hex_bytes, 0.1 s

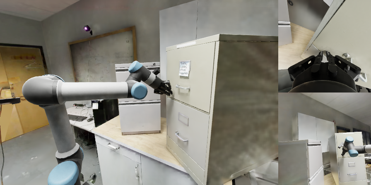R 184 197 776, 74 62 26, 65 -57 -50, 14. Camera 678, -1 23 97, 100 5 0

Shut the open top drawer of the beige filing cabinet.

7FC7FB76975B88277FA24
